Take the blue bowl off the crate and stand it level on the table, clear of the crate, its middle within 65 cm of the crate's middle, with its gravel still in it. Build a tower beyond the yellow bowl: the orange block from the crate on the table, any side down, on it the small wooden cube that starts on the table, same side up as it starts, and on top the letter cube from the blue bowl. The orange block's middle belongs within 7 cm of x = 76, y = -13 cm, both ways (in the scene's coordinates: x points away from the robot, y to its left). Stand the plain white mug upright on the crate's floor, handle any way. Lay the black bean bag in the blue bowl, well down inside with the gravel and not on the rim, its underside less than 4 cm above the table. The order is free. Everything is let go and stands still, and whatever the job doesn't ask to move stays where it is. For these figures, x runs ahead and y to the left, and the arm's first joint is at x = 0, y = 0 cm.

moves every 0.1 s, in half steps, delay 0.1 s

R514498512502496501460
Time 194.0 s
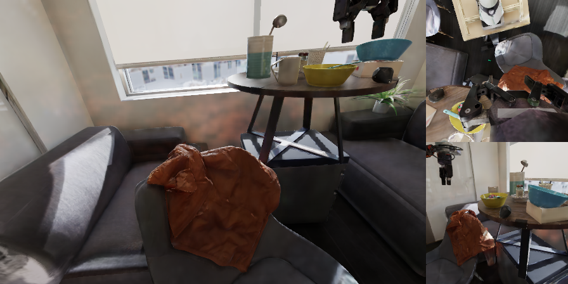C528 R585504360510598483405504470084e638428268

R530496524503492499460
R560492550506482501460
R587488573511476501468
R613482595513468502477
R628478607515464501487
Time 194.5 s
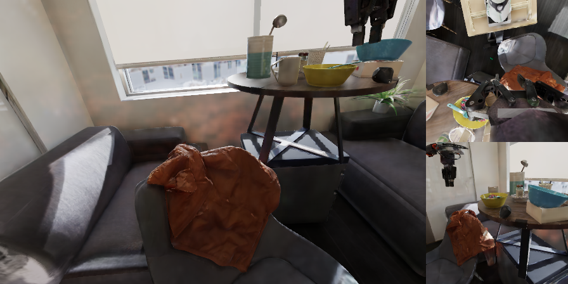C528 R592503366511598487408505462048e638428268

R635474615517460502500
R636472618518458500500
R635472619518458500500
R634472621516458499500
R635474624516458499500
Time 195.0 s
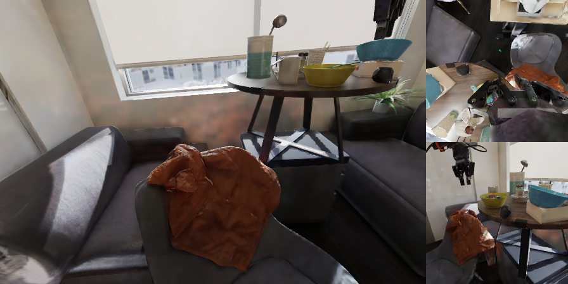C528 R618500386511599500420509441039e641428270

R636476626517458497500
R636476629515458496500
R636474629515458496500
R636474629515458496500
R634474630515458496500
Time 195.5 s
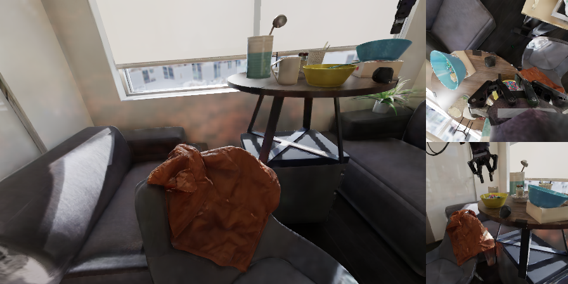C528 R643497406509599513437516424039e641428277

R623476625514460498500
R614476620513462500500
R598478608512468499500
R586480597512472499500
R567482581510478498500
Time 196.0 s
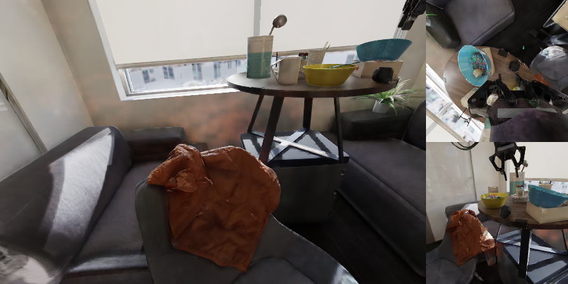C528 R665494424505597523456522413039e640430290

R552484566508482497500
R532484547505488498500
R519486534505494498500
R511486523
R507488517
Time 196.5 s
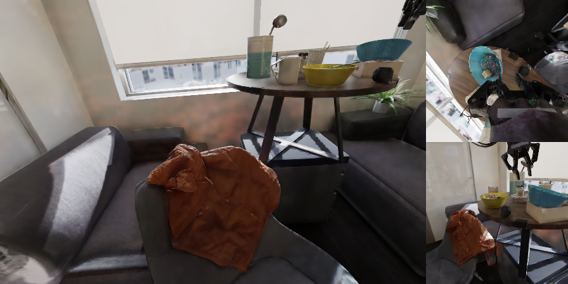C528 R673493432504597526464525410039e639432298

R506488514
R506488514
R507492513
R506496510
R504500506
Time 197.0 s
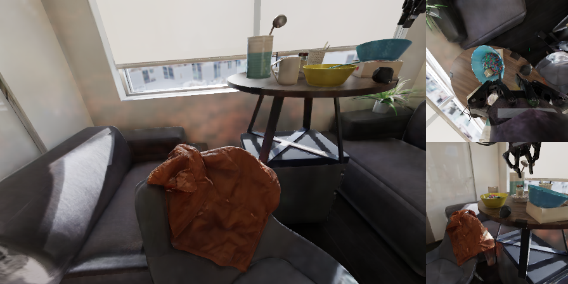C528 R673492433504596527464526410039e639432299

hold
hold
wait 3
R502518505
R504538513
R505568521499500502500
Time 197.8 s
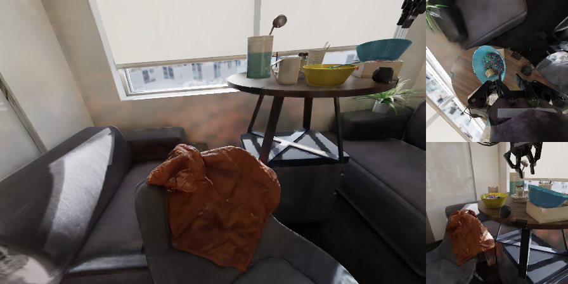C528 R673492435504596527464527411039e639433301

R505592525
R505590521
R504578515
R499548506
R496522498
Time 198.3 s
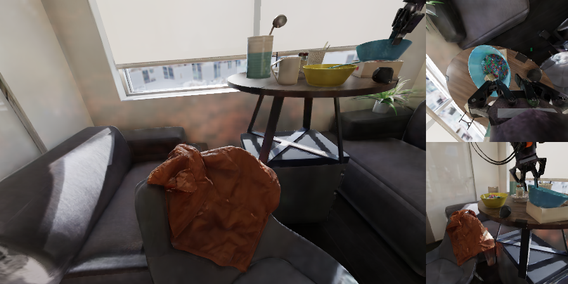C528 R675506440504596527464526410039e638435307

R495506493
R494500490
R494500490
R492500489
R494500490
R493500492
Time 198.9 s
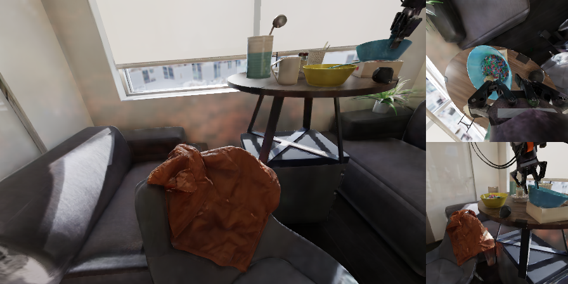C528 R675508440504596527464526410039e638435308

R494498495
R496500498
hold
hold
hold
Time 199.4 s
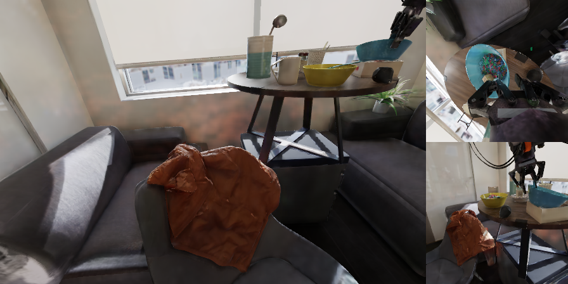C528 R674507439502596527464526410039e638435306

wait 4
R501500503500500500460
R501498503500500500460
R501498503500500500463
R501498503500500500472
R501496503500500500482
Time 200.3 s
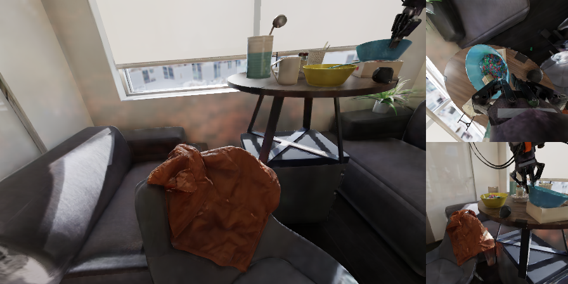C528 R674507439502596527464526410012e638435306

R501496503500500500492
R501494503500500500495
R501492503500500500495
R500474504500500500495
R500458504
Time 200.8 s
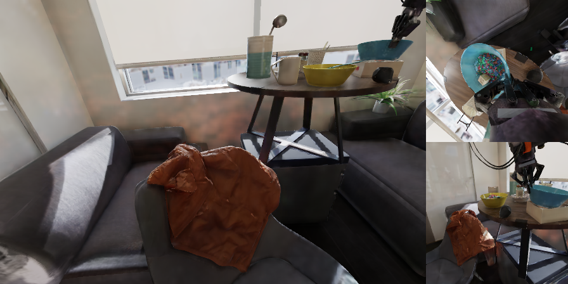C528 R674508439503596527464526410004e638435306

R489422499501498498495
R479394492504498497495
R436388472504498496495
R396392452504498496496
R356420434504500496495
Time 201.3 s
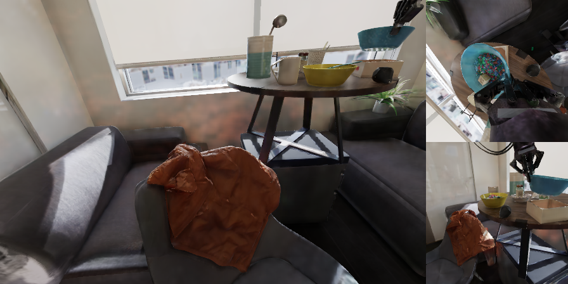C528 R670495439503596529467529410004e638434303

R336448422506498496496
R329480414506498496496
R332500411508500497496
R333510423509500496496
R334514434511500496496
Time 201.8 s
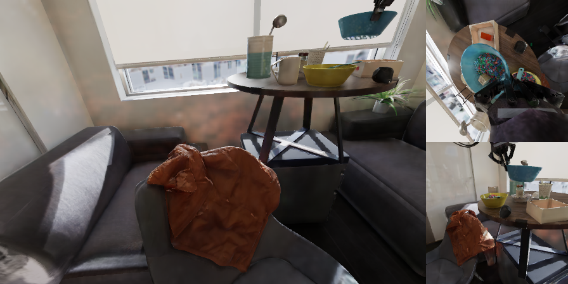C528 R639485430505594532470532410004e637429289

R334514452511500496496
R335514468512500495496
R337514490512500495496
R337514508512500495496
R340514529512500495496
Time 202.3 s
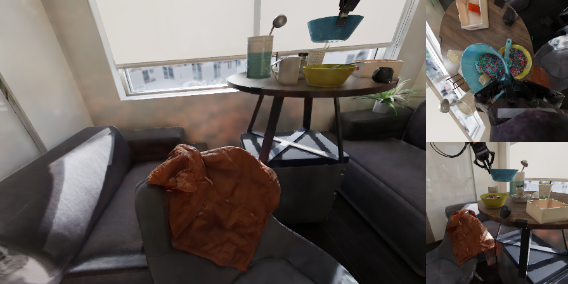C528 R605488422506593537473537411004e635429283

R342516548513500493496
R341514570513500493496
R339512585513502493496
R339518593513502493496
R339524598513502493496
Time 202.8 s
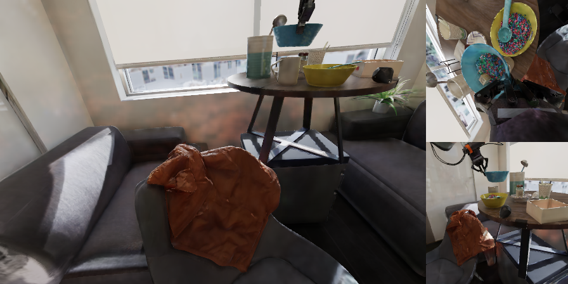C528 R573491427507590542477543412004e625431293

R344544596511502492496
R348560593511502492496
R372580581511502492496
R392594571511502492496
R427592555511502492496
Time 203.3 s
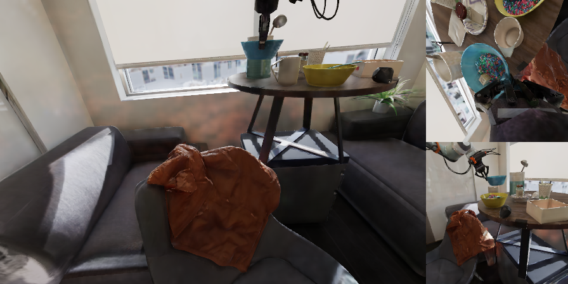C528 R546503440508588546480547414004e610441311

R453586544513502493496
R475564532512502495496
R489544521511502496496
R495518513508502497496
R500500509508502497496
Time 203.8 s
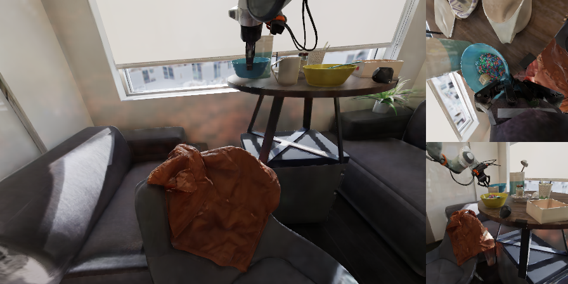C528 R538520445510587548482549415004e603449318

R503492508508502497496
R503490508508502497496
R504490506508504497496
R505492507506504496496
R503494504506502496496
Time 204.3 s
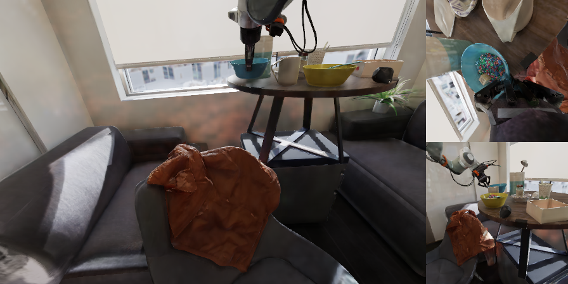C528 R538521446510587549482550415004e603449319

R502496501
R498496499
hold
hold
hold
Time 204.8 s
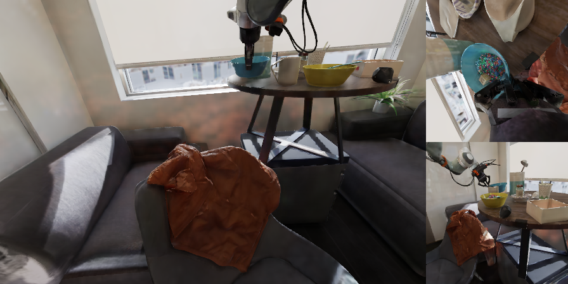C528 R538520446512585551482552417004e602449318

R503502499
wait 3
R500510496495500502496
R498516495489500504496
R496522494487500504496
R496520494487500504496
R496522494485498504496
R492522494483498503496
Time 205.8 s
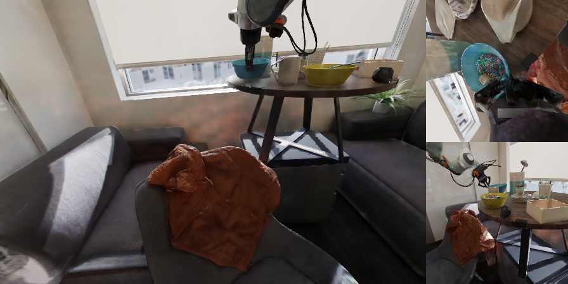C528 R538522446511586549480550416004e602449319

R490524493482498504496
R488522496482498504496
R487516500485496504496
R487510503487496503496
R487506504489496504496
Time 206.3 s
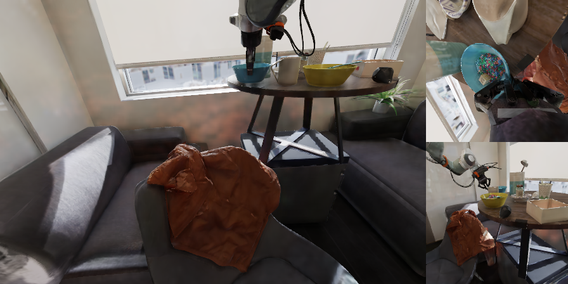C528 R539525444510589544480545413004e602450320

R487504503492498503496
R487504503492498503496
R487504503492498503496
R489502504494498504496
R493500505
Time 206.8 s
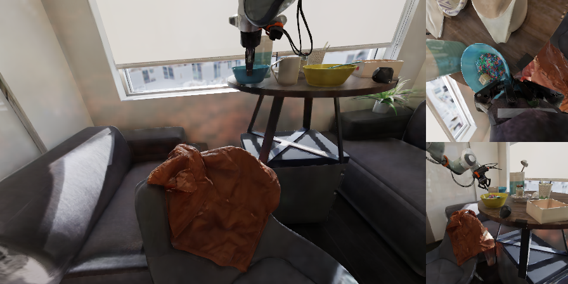C528 R538525444509591541480543412004e602451321

R496500504
hold
hold
hold
hold
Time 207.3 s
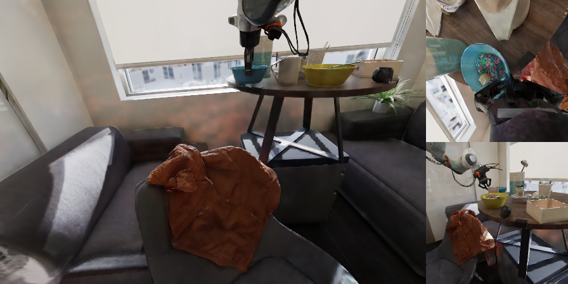C528 R537525445508591540480541411004e602452322

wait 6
R502500496500500500535
R502498496500500500535
R502498496500500500534
R502498496500500500525
R499482488500500500515
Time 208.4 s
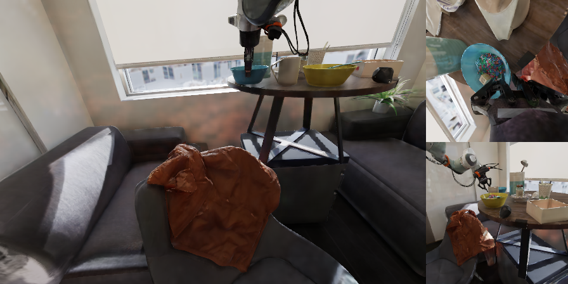C528 R537525445508591541480541411028e602452322

R498468481498500499506
R498444472500504500500
R500428464499508502500
R527412460499522506500
R556404456502538510500
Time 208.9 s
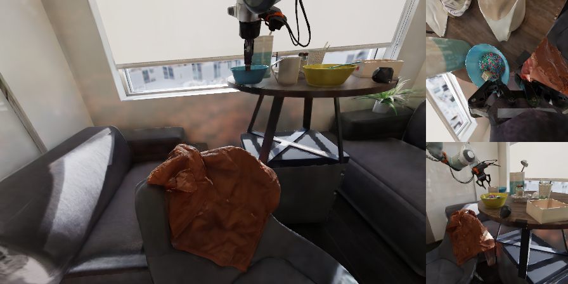C528 R536517442508591541478542412039e604449319

R606418464502550514500
R647438466503558517500
R678470471502564519500
R693490472504566520500
R692506474504566520500
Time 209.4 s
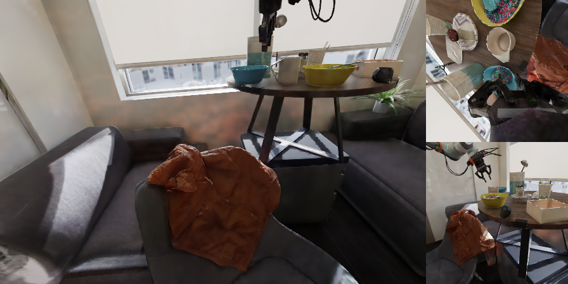C528 R556502439513591540449541424039e612441311

R686514477504564522500
R680520481506564523500
R677520486508564524500
R676520492508564524500
R674518496508562524500
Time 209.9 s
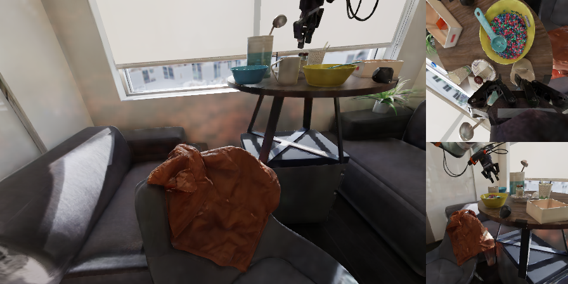C528 R592502439518592536419534453039e623434303

R671518503508562524500
R670516509509562522500
R666518517509564522500
R665518523509564522500
R664518529507564521500
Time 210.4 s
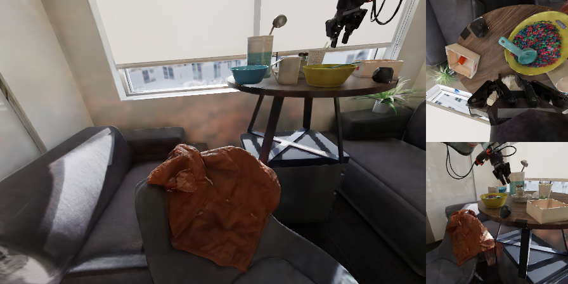C528 R627504441519593532403523490039e630433301

R666520539508564520500
R665524550508564520500
R664526560509564518500
R655532565508560515500
R646536567506558514500
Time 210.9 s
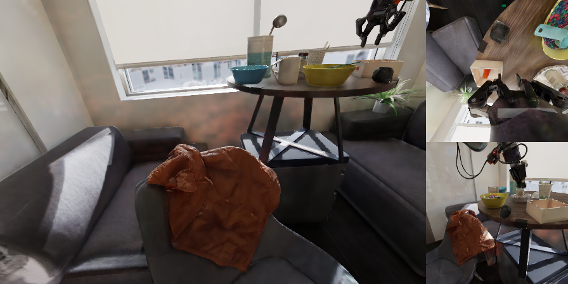C528 R659506444518595528405509530039e634435306

R621540561505550512500
R603544554504544509500
R572546543502534505500
R547544535500528504500
R526530529501518503500
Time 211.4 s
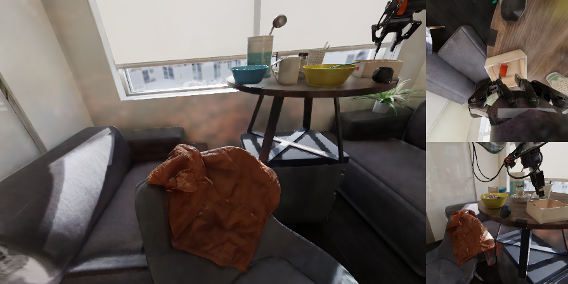C528 R679513450517595525416501554039e637440317

R515518523502512501500
R512508517501508498500
R511504514501506498500
R512504513501506498500
R512506513
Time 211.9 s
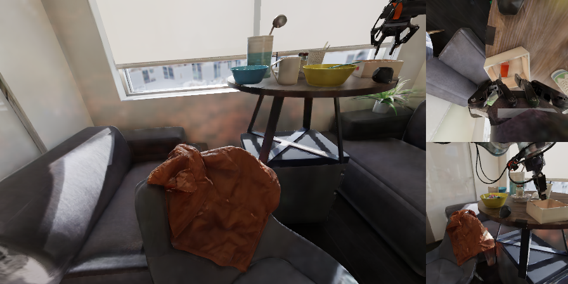C528 R680515452517595525419499558039e637442320

R511506510
R509506509
R504504504
hold
hold
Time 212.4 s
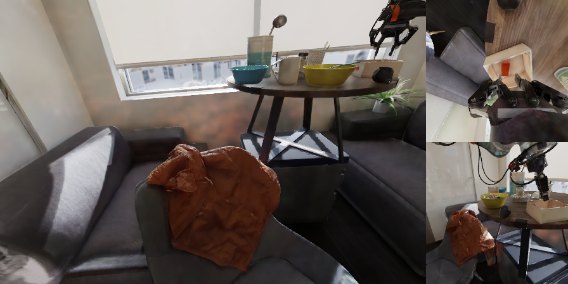C528 R682516453518595524420500560039e637444321

hold
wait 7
R499514497493496505500
R500528496487492509500
R505548503486488511500
R510562516487488509500
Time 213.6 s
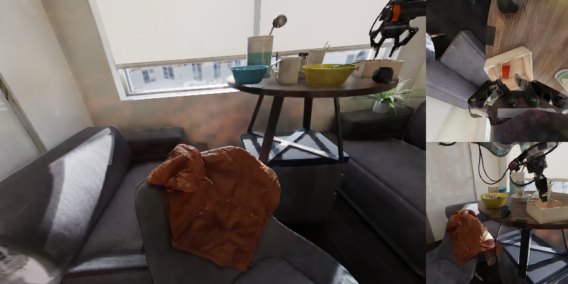C528 R681518452515597521420500559039e637444322

R512572524490490506500
R511576528495492502500
R507566526497494501500
R505552525
R504534522
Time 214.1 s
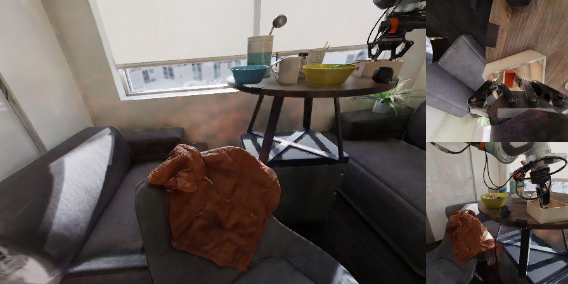C528 R682528453511598516418500557039e639449328

R506534519
R507534517
R510534516
R511534514
R511534514
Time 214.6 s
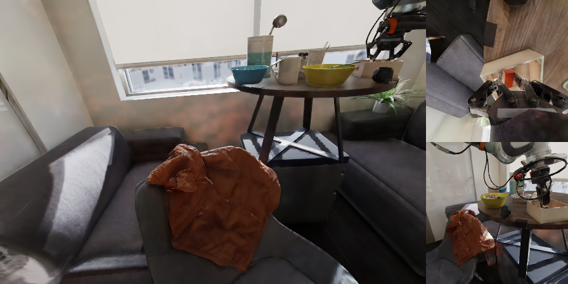C528 R682529453511598517418499557039e639449328

R512532511
R512532508
R512528504
R505510507
R497492505
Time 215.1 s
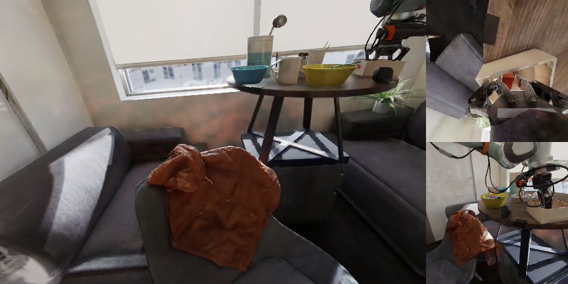C528 R684535454511598516417500556039e639451330

R496480504
R495480502
R494484499
R496490496
R495494493
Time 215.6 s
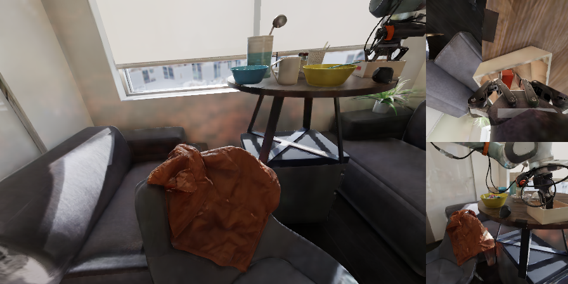C528 R684533456512598517417500555039e639452331

R497496492
R497496492
R498498490
R498500490
R497502492
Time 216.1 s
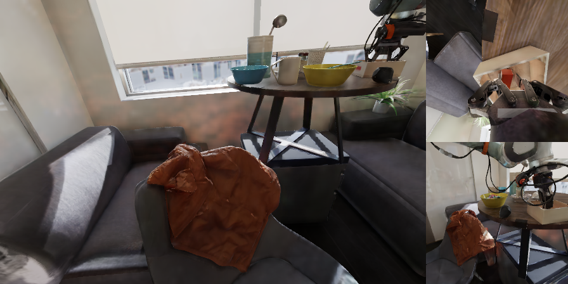C528 R683532456511598518417500555039e639452331

R499504493
R498504495
R500502496
hold
hold
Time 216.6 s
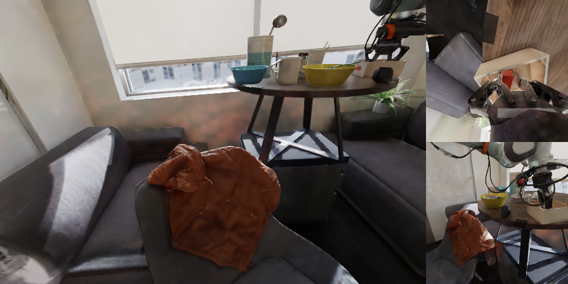C528 R683533455511598517417500555039e639451330

hold
hold
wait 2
R499500502501500498460
R500500500501500498461
R500498500501500498463
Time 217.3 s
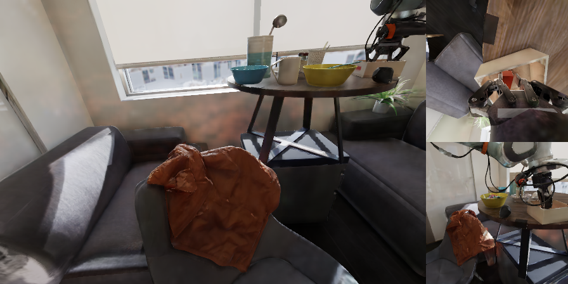C528 R683533455511598517417500555033e640451330

R502498501501500498471
R501498503501500498471
R501496503501500498471
R498480499
R496462496
R490426488500498500490
